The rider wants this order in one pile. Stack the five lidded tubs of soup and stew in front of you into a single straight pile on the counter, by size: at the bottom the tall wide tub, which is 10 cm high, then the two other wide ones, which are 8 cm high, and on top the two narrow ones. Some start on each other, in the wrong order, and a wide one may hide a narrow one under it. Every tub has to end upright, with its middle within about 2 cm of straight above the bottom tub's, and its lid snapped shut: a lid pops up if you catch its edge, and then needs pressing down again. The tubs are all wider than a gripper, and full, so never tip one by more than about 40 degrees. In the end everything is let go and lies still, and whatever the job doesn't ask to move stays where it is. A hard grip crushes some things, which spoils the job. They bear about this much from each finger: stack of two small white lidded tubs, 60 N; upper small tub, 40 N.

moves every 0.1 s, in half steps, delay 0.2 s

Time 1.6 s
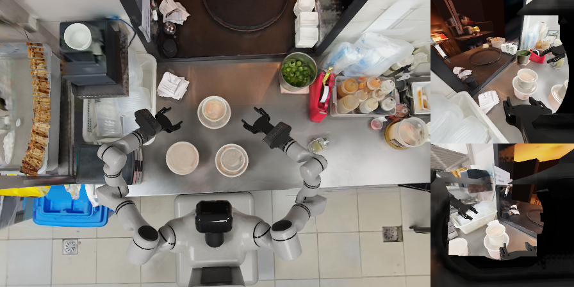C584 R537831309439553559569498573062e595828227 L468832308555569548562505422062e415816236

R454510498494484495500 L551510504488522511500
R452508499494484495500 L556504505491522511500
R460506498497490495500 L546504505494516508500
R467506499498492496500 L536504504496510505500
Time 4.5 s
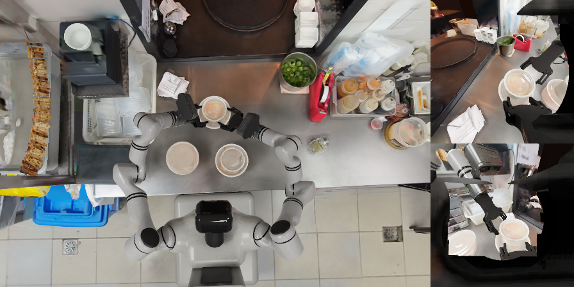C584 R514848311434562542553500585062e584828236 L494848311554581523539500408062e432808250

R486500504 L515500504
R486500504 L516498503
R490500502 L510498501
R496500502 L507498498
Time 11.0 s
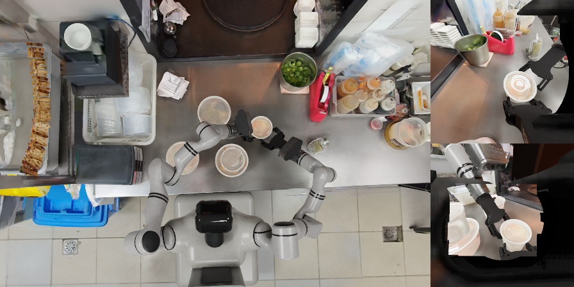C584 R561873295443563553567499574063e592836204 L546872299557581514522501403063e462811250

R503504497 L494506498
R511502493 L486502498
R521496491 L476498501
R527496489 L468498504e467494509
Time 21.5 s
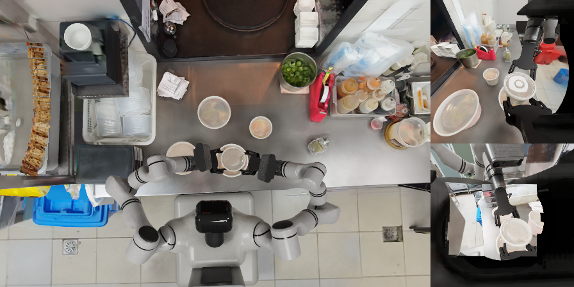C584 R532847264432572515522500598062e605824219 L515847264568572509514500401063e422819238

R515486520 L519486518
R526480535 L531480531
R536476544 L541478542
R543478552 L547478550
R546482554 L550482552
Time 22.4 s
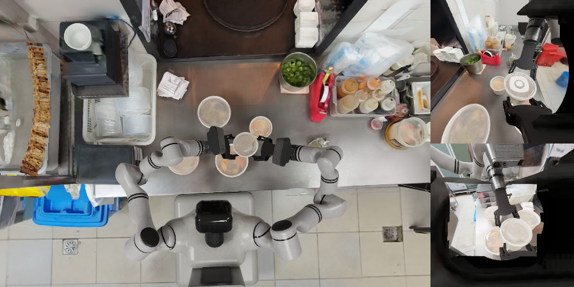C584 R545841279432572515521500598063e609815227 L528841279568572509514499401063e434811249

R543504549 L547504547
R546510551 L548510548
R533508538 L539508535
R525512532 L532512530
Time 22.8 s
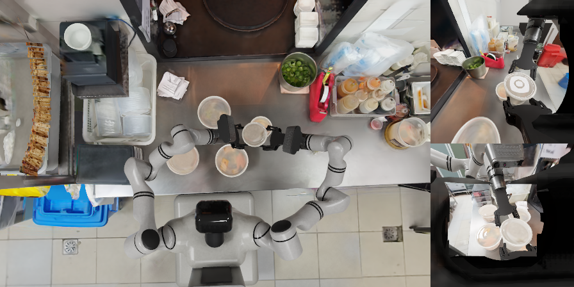C584 R554842289432572515521499598063e609810232 L537842290569572509514499401063e443807253

R527520533 L531520531
R525522529 L529524524
R519522521 L524524518
R513522516 L517524511
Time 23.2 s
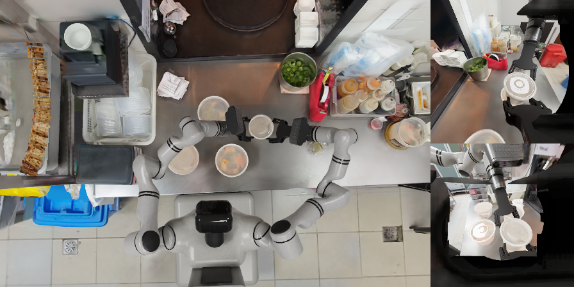C584 R560846296432572516522499598063e609807236 L543845297569572510514499401063e450804255

R508524512 L512524507
R505526507 L509528505
R502530504 L506532500
R499526502 L503528497
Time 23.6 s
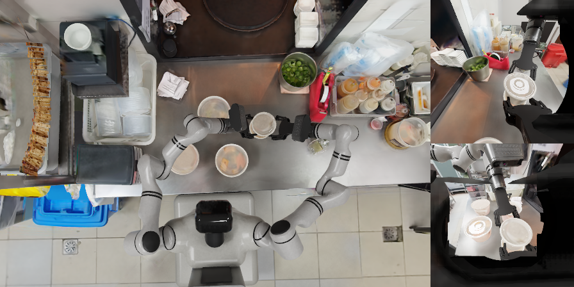C584 R563851299432572516522499598063e608806238 L546850300569572510515500401063e454804254

R496520499 L501524496
R496514499 L501518496
R496510499 L501514496
R504504498 L493506496
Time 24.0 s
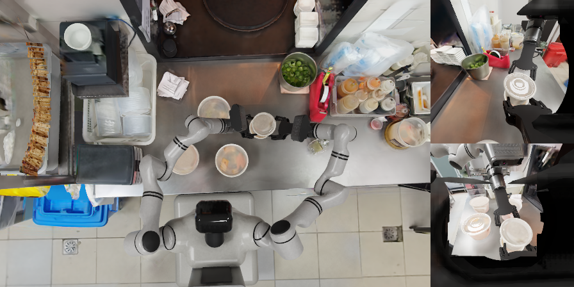C584 R564856300433572516522499598063e607807238 L546855301569572510514500401063e455806254

R513498497 L485502496
R523496498 L474500497e472498502
R528492498 L466500500e466496503
R518494494 L471498510
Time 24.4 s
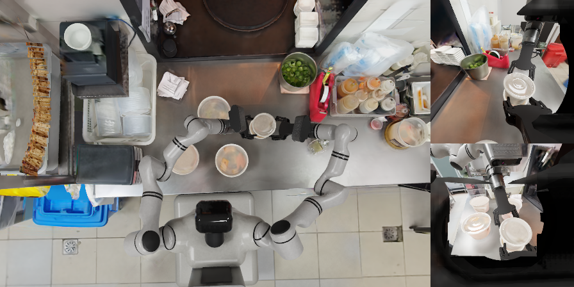C584 R565856300432571516522499598063e607807238 L546855299570571509513499401063e454807253

R521480491 L469486508
R526464488 L465472502
R521472491 L472480505
R509492495 L481500507
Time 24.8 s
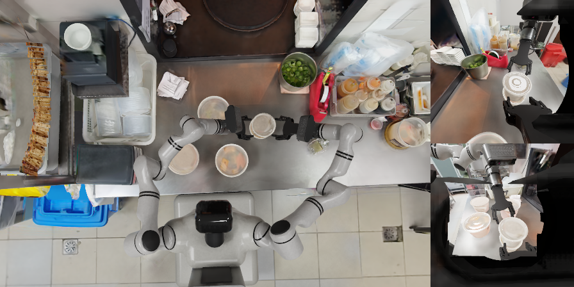C584 R569853300432571516522499598062e608804238 L542852299570571508512499401063e450806254

R505502494 L486508504
R505502494 L488508505
R504502493 L488508505
R504502493 L491506505
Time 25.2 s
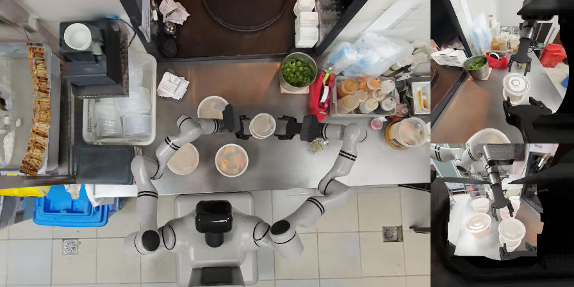C584 R570850300432571516522499598062e609802238 L541849299570571509513500401063e448805254

R504502495 L495504503
R503502497 L496502502
hold
hold
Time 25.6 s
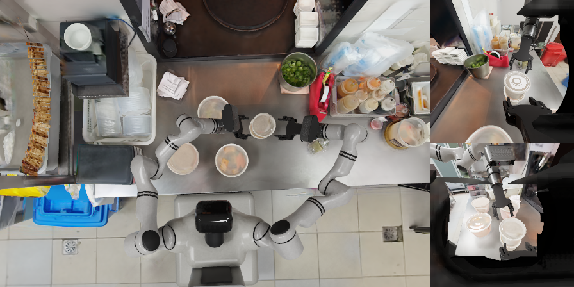C584 R570851299432572516522499598062e609802238 L539850299569572509513500401063e447805254

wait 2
R504484498498498499500 L482500490
R505468497 L461498481500498503500
R497458497 L441502477498496506500
R487458494 L433502475498496506500
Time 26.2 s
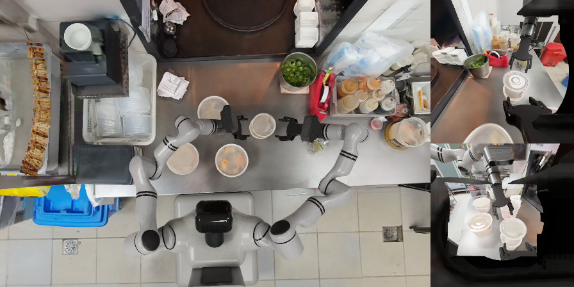C584 R571849298432572514521500598062e609801238 L537850298569572509513500401063e445806254

R484462491500498497500 L432502472499496504500
R475472489 L432502472499494507500
R462474486503498497500 L431504471498494509500
R454480483501496498500 L429504472498494509500
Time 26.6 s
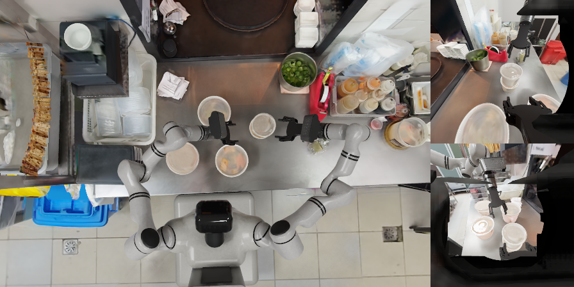C584 R569841297433573514521501598062e610799238 L525850292566574510516499401063e435808251

R469490487 L452502483499496504500
R462496486e504504493 L454500483499496504500
R446496481500498497500e503510490 L444500474498496506500
R438496477 L431502471498494509500
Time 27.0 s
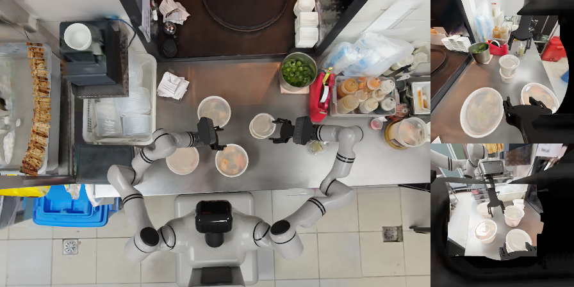C584 R561838294434574513519500598062e610801238 L513850287562578512520499402063e426809247

R458498485 L451504480498494506500
R456506484498498499500 L454504480498496506500e479506482
R443512478500498497500 L445502475496496507500e473504480
R428512474501494498500 L435504472497494510500
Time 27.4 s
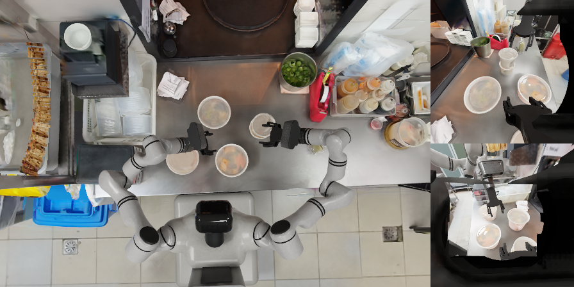C584 R552837290436576512519500598062e610803237 L502850282558580513523499403063e418809243

R454508483 L456502481498496506500
R453510484500498500500 L457502482499496504500
R440516478500498497500 L447502476499494507500
R429518472 L438506471498494509500
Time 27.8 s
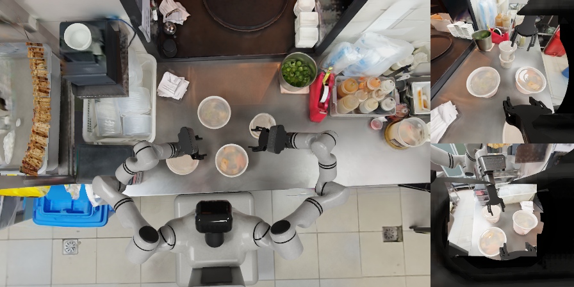C584 R541840286437577511517500599062e607807237 L492850278554583513526499403063e413809239

R454510483 L459504481498496506500
R454514483500498500500 L460504482498496506500
R443520478500498497500 L451502477498496506500
R431522471 L439506473496494507500
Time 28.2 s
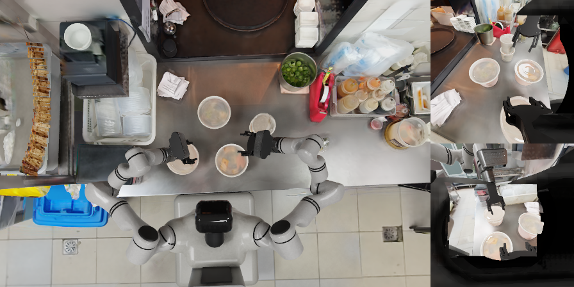C584 R531843281438578510516500599062e604811238 L482851273549586515529499404063e407809234

R454512483 L459504481498496506500
R454516483500498500500 L460506482498496506500
R443522478500498497500 L453508479498496506500
R431526471 L441512474496496507500
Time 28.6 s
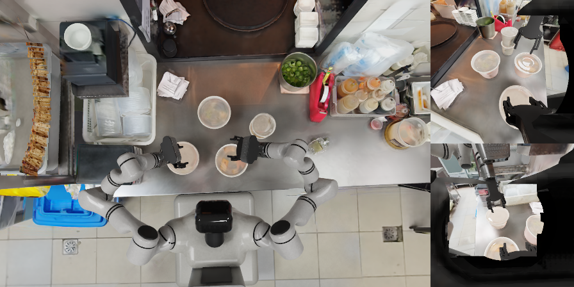C584 R521847277439579510516500599062e599814240 L473852269545588515533499405063e402807229

R453514481 L461506481
R454516483500496500500 L463510482499498504500
R444522479 L458514478500498506500
R438522474 L454518477499498507500e488512461
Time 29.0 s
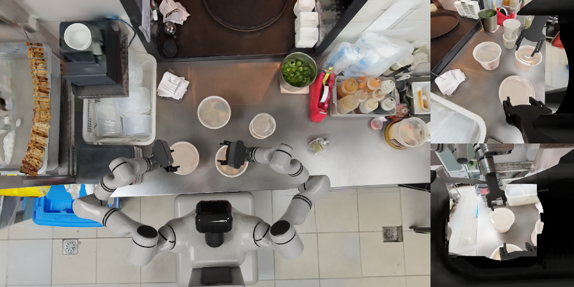C584 R511852273441580509515500599062e593818242 L464853265541590515536499407063e398807223

R453516481500498500500 L466512482e493510471
R463514485 L478514486499500502500
R466512487 L483514489
R469510487 L484514491499500502500
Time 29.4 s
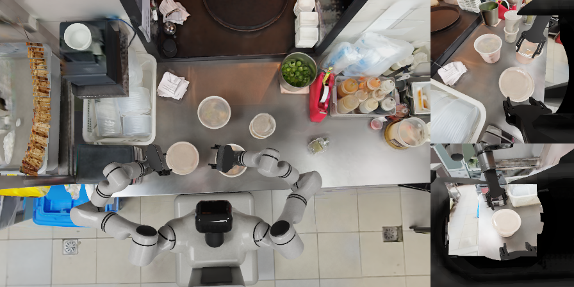C584 R501856269441581508514500599062e587821243 L456856262538591515538500407063e395808216

R475506489 L488510495
R479504490 L491508495
R482504493500498500500 L493506496
R482504493 L494506498502500501500
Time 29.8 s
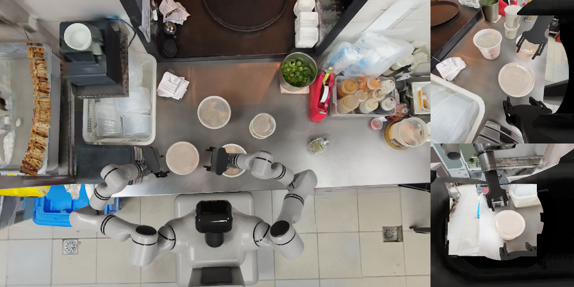C584 R497858267441581508514500599062e584822243 L453858260537592514539499408063e395809213

R482504493 L493506499
R482504493 L494506498
R487502494 L497506497
R493500496 L500502500
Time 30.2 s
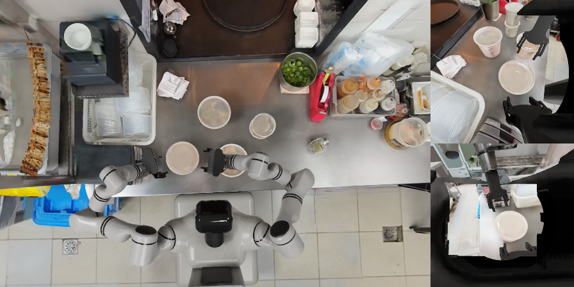C584 R494860266442581508513500599062e582823244 L451860259536592515539500408063e394810211

R496500499
R496500499
R497500497
hold
hold
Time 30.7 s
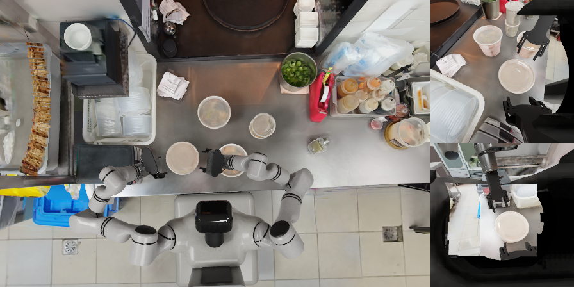C584 R493860265441581508513500599062e581823244 L450860259536592515539500408063e394810210

hold
R500516500 L502520501
R499534502 L502540501
R497546503 L507550501
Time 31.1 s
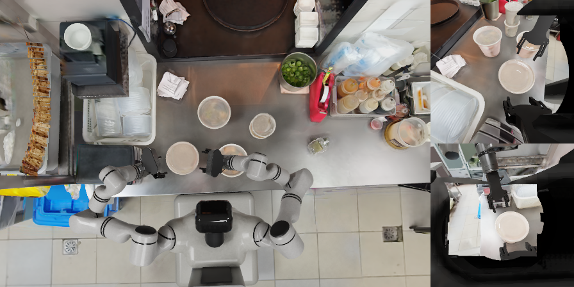C584 R493860265441581508513500599062e581824243 L451861259536592515538500408063e395811210

R493544502 L512546505
R492536501 L512538505
R493524502 L507528504
R489516504 L512518505
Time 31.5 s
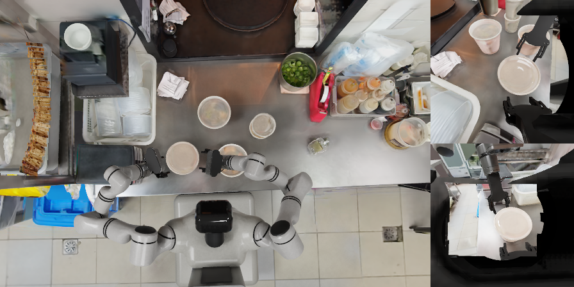C584 R492869266441581508512500599062e581827239 L452870260536592515538500408063e397815208

R485510503 L516512506
R483506501 L518508507
R483506501e497490513 L515506507
R489504501e501488514 L510504506
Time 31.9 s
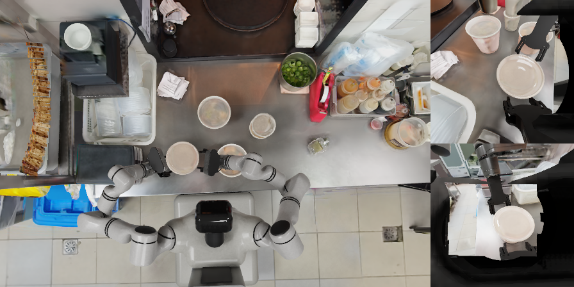C584 R489872266441581508513500599062e580829238 L454873261536592515538500407063e399818208

R493502505 L510502503
R492500504 L513500503
R487500500 L515500504
R490500499 L509500502
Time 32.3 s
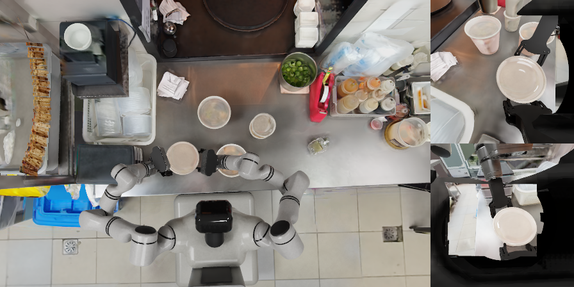C584 R487873266441581508513500599062e579828240 L457874262536592515538500408063e400819209

R493498502 L507498501
R494496500 L507498498
R494496500 L507498498
R494494500 L507498498
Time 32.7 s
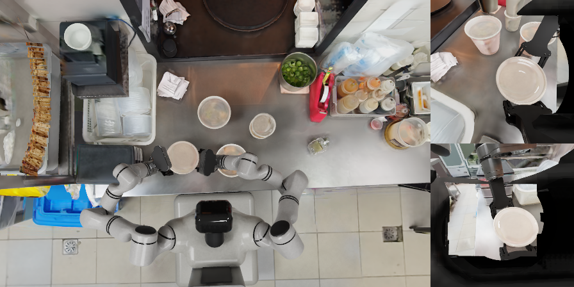C584 R486873266442581507513500599062e578828240 L457874262535592515538501408063e400819210

R494494500 L507498498
R494496500 L507498498
R494496500 L507498498
R494496500 L506498500
R494496500 L506498500
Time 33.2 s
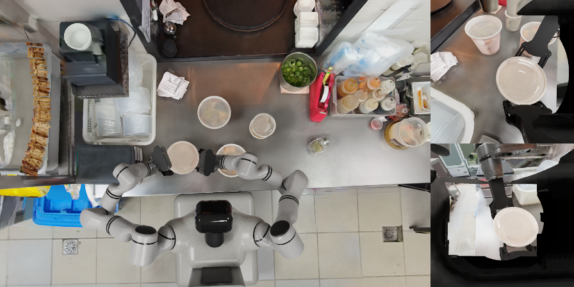C584 R486873266442581507513500599062e578827241 L457874262535592515539500408063e400819211

R496496502 L507498498
R496496502 L507498498
R494496500 L506498500
R494488500 L506490500
R496480502 L507482498
R496462502 L507466498
R497450500 L508454499
R496454502 L507456501
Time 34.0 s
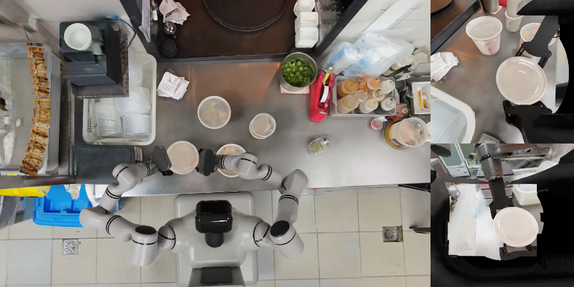C584 R486871266442581507513500599062e577827242 L457872262535592515539500408063e400818212

R496462502 L506462500
R494476500e501482517 L506478500
R497490500e504488511 L508490499
R497494500 L508496499
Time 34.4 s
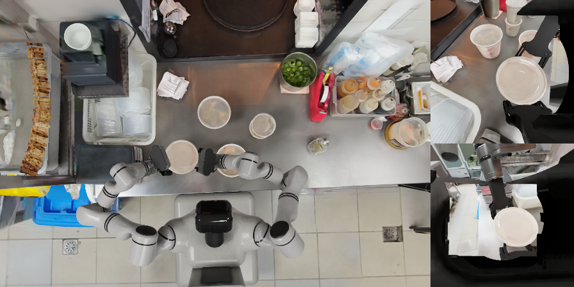C584 R486864266442581507513500599062e577823245 L457865262535592515539500408063e399814215

R497494500 L506496500
R494496500 L506498500
R494496500 L506498500
R494496500 L506498500
R496496502 L506498500
R496496502 L506498500
R494496500 L506498500
R496496502 L507498501
R496496502 L507498501
R496496502 L507498501
R501482508 L511484509
R506468515 L516470516
R514450527 L524450528
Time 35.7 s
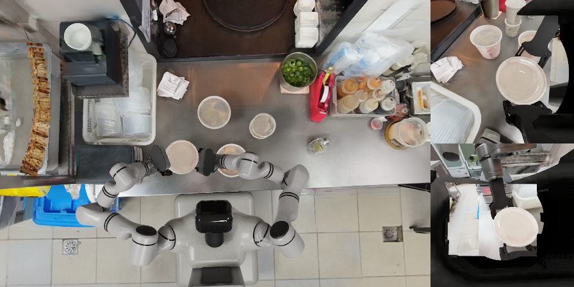C584 R486863266442581507513500599062e577822247 L457864262535592515539500408063e399813217

R520440535 L530438533
R528424550 L540424549
R536418556 L546416557
R543420567 L553420568
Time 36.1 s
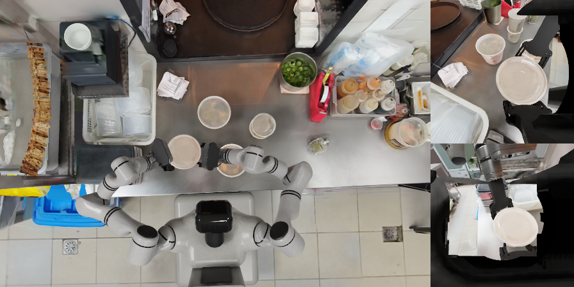C584 R490853272442581507513501599062e579815251 L461855268535593515540499408063e401807227

R548430574 L559428573
R546454570 L556450570
R541472566 L552470565
R541484560 L552482562
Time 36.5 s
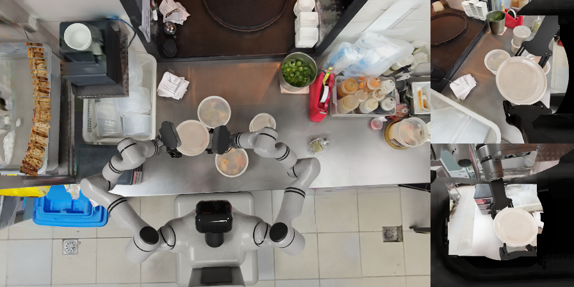C584 R499839285442581507512500599062e582804256 L470841281535593514540499408063e409796242

R523488538 L535486540
R524494536 L536494538
R531498550 L543502549
R538500558 L549502560
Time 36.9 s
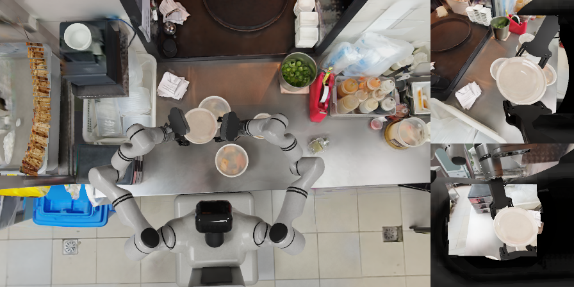C584 R506837296442581507513500599062e584799258 L477838291535593515540499408063e418791250

R535502558 L548504558
R535506558 L548508558
R528506547 L541508548
R521506534 L533510535
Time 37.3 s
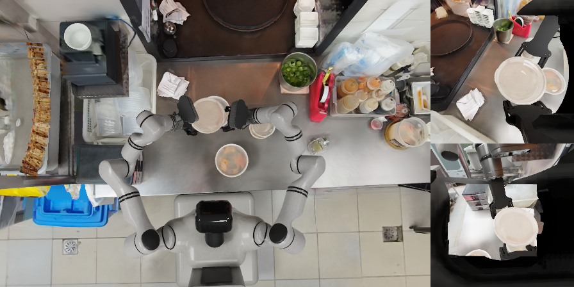C584 R514839307442581507512500599062e583795259 L485840303535592515540499408063e427789254

R512508523 L523510522
R507508516 L520512517
R504512511 L515516510
R499518507 L512520507
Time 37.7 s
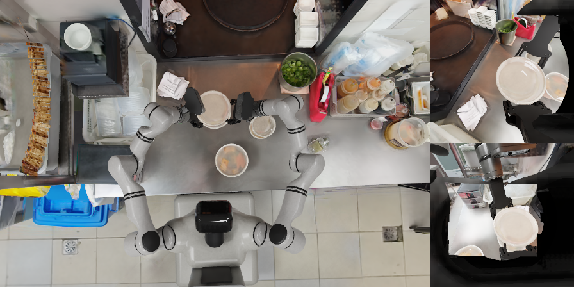C584 R519842313442581507513500599062e582793260 L489843309535592515540500408063e433787257

R496518502 L509520502
R496516499 L507518498
R494512498 L507512498
R493508499 L506510500
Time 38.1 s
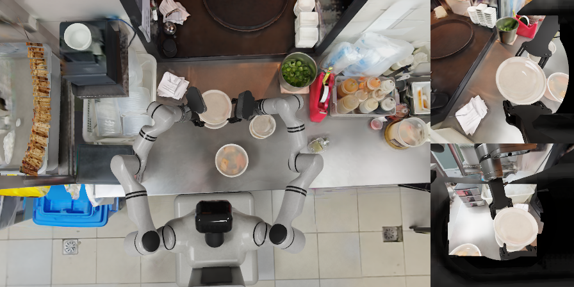C584 R520846315442581508513500599062e581794260 L490847311535592515540500408063e435789257

R504502501 L497502497
R514498502 L487498494
R526494501 L477496493
R531492500 L468496494
